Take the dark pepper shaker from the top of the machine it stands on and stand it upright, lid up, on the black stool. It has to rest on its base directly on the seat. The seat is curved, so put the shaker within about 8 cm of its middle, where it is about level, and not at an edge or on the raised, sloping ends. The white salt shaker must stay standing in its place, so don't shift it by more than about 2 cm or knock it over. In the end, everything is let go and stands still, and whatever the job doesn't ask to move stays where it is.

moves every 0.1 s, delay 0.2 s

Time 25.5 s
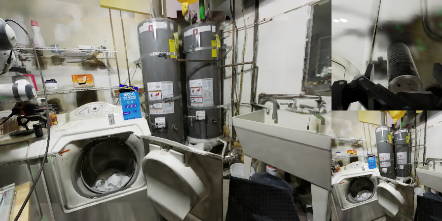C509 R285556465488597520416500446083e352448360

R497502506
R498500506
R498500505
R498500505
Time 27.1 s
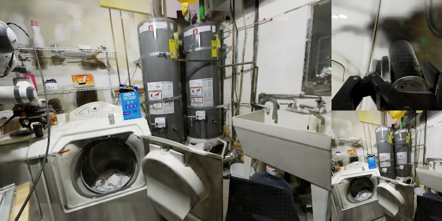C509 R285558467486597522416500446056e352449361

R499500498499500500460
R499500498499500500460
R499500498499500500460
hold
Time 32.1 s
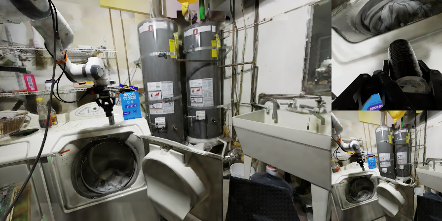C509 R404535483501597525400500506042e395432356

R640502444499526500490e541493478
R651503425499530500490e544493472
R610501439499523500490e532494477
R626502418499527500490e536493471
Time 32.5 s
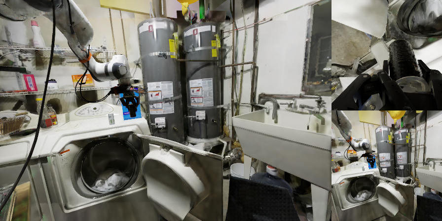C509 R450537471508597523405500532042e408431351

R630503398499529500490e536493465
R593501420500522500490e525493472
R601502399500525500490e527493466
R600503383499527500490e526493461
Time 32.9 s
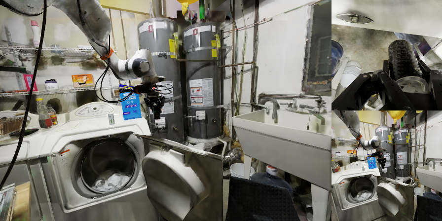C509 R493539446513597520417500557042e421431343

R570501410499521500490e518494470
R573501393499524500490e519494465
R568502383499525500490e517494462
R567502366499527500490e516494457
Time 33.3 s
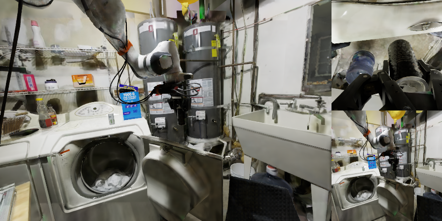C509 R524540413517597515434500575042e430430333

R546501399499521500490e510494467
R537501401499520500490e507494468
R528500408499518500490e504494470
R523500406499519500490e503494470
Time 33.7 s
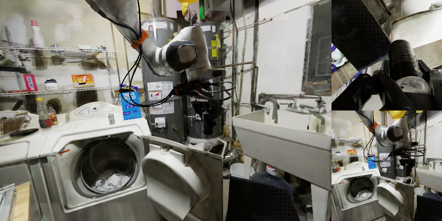C509 R545542376520597511454500589042e436429322

R519500410499518500490e501494471
R512499426499515500490e499495477
R504498453499510500490e497495485
R498497480499506500490e496495493
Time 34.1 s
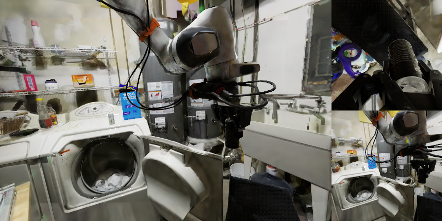C509 R555543348521597507470500596042e439429313

R495497497499503500490
R494496503
R495496503
R495496501
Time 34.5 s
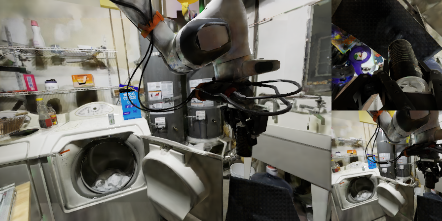C509 R556544339521598506476499597042e439429310

R496496500
R496497499
R497498499
R498499499
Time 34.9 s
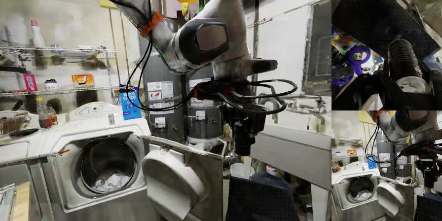C509 R556543340521598506477499597042e439428310

hold
hold
hold
hold
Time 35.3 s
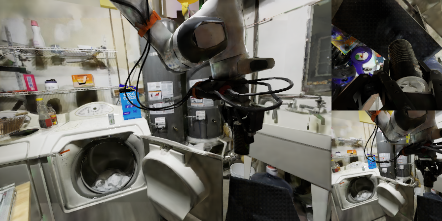C509 R555542339522598505477500597042e438428310

R505511501
R509522503
R515535504
R521546506
R526552508
R525541507
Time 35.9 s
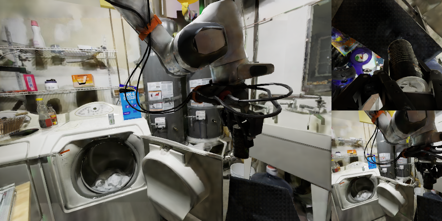C509 R555547339521598505477500597042e440429310

R527540507
R529541507
R531545507
R527537505
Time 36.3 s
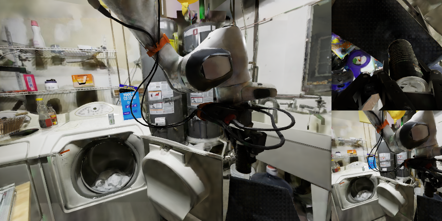C509 R558559341520598505477500597042e447436312

R527540505
R528542505
R530547506
R526538504
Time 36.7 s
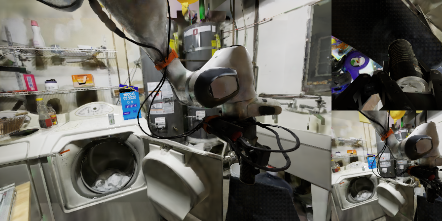C509 R562569343520598505477499597042e453444313

R527542504
R528544504
R531548505
R527539504
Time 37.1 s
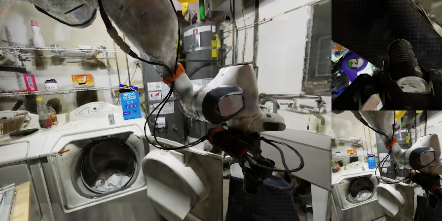C509 R566579344520598506477499597042e458453314

R526543503
R526546503
R527550503
R523541502
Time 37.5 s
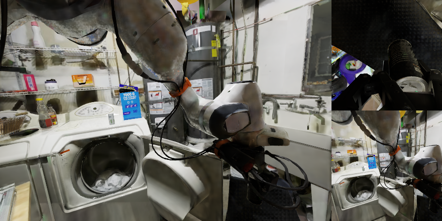C509 R571589345520598506477499597042e463463316

R521545502
R518544501499499498490
R517544501
R516541501
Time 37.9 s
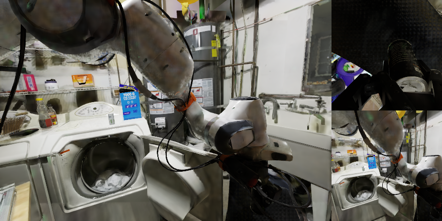C509 R574600346520598506477499597042e466475317

R514537500
R513532500
R511527500
R510522499
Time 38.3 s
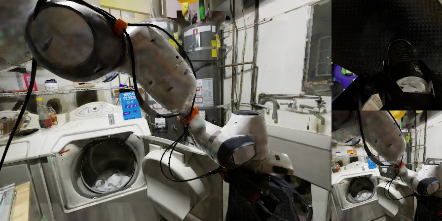C509 R576610347521598506478499597042e467484317

R509518499
R507517498
R506517498
R505518498
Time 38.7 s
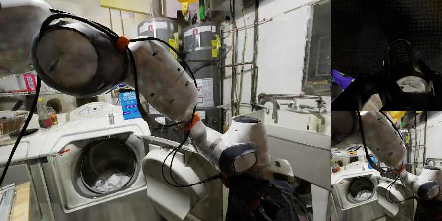C509 R577614347521597506478499597042e467490317

R504518498
R504516498
R504513498
R504510497
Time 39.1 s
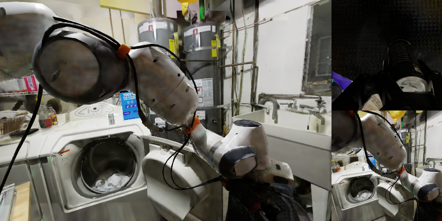C509 R578617347522597506478499597042e467493317

R504509497
R503508497
R502508497
R501506499
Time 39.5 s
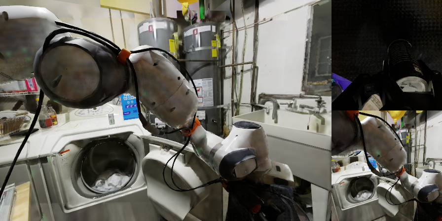C509 R578618347522597506478499597042e467494317

R500505499
R499505498
R499505498
R498505498
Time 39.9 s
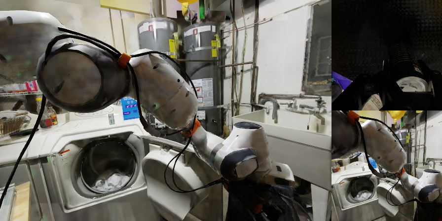C509 R579618347522597505477500597042e467496318

R498505498
R497505498
R497505498
R497505498
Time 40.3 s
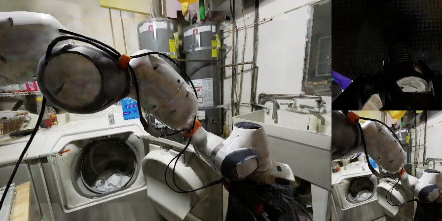C509 R579618347522597505476501597042e467497318

R497505498
R497504498500500501540
R497503498500500501540
R497503498500500501540
R499499500501500500534
R501494502501500500525
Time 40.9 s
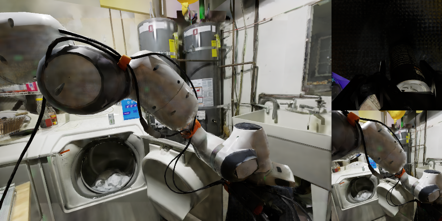C509 R579620347521598504476501597054e467497318

R503490502501500499516
R501477502501500499507
R497465502
R492442501
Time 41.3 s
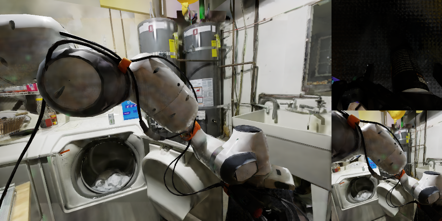C509 R578621346521598504476501597084e467497318

R485423499
R479420498
R474424497
R473447496
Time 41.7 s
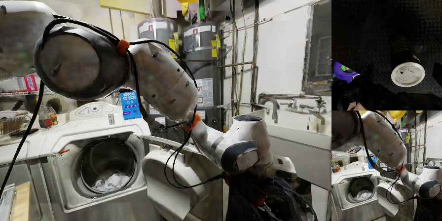C509 R580610347523597505476501597083e467489318

R474467496
R477483496
R481490497
R485491499
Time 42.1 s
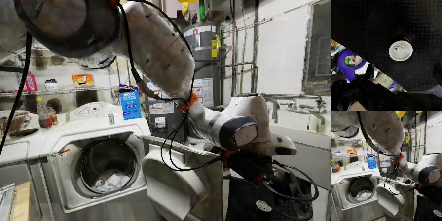C509 R578596346523597505475501597083e466474317

R489489500
R489488500
R488492500
R488499499
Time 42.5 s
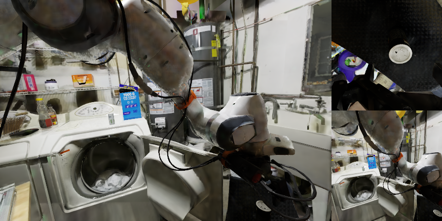C509 R577595346523597505475501597083e465472317

R489505500501502502500
R492508500
R497507501
R500504502
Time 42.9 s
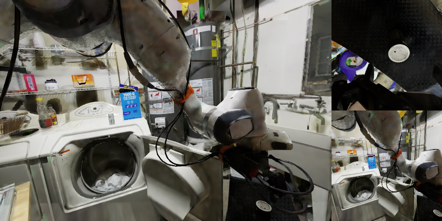C509 R574592346522597504476501597083e464468317

R503501502
R504501502
R504501502
R504501501
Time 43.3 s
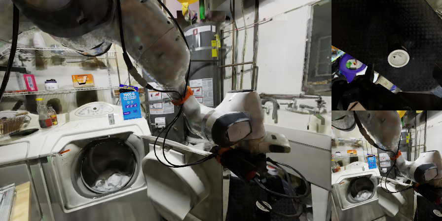C509 R573594345522598505477501597083e464468317

R504501501
R504501501
R503502501
R502502501
R501503501
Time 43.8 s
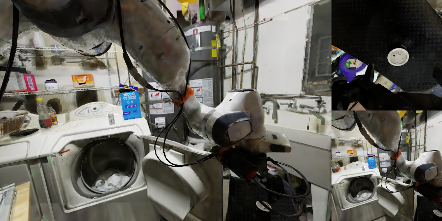C509 R573593346522597505477500597083e464468317

R501503500
R501502500
hold
hold
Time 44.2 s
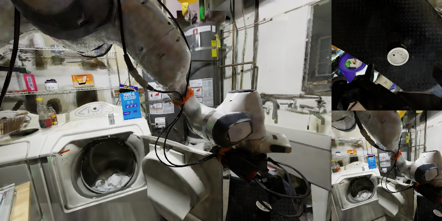C509 R574594346522597505477500597083e464468317

hold
hold
hold
hold
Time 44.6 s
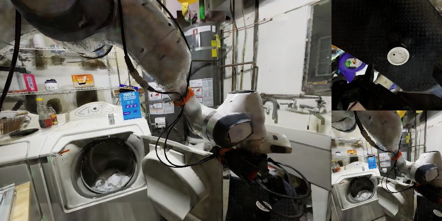C509 R574594346522597505477500597083e464469317

hold
hold
hold
hold
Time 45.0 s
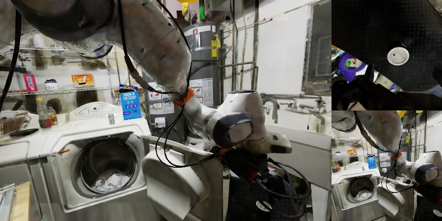C509 R574594346522597505477500597083e464469317

hold
hold
hold
hold
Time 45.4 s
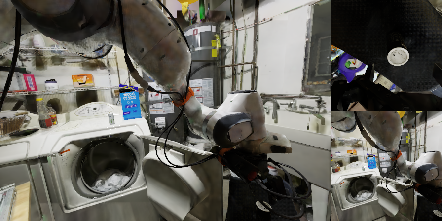C509 R574594346522597505477500597083e464469317

hold
hold
hold
hold
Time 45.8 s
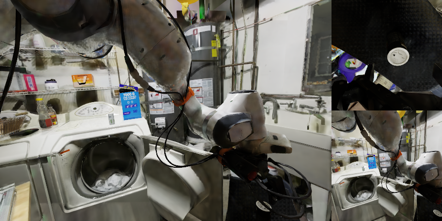C509 R574594346522597505477500597083e464469317

done
